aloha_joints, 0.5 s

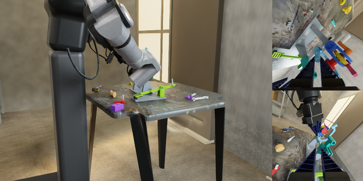R joints -12 -47 47 -83 17 -46 -82, 293 -47 156, 29 96 -5, 80 -21 55, 17. L joints -4 21 -47 -132 -23 84 -93, 326 86 154, 65 1 -76, 55 68 48, 18. Camera -218 -1180 325, 39 90 -22, 92 -40 0
[-0.065, 0.364, -0.827, -2.299, -0.394, 1.471, -1.626, 0.18, -0.210, -0.817, 0.829, -1.446, 0.297, -0.809, -1.433, 0.17]

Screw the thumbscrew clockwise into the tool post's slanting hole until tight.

[-0.132, 0.517, -0.922, -2.310, -0.381, 1.413, -1.416, 0.00, -0.210, -0.817, 0.829, -1.446, 0.297, -0.809, -1.433, 0.16]
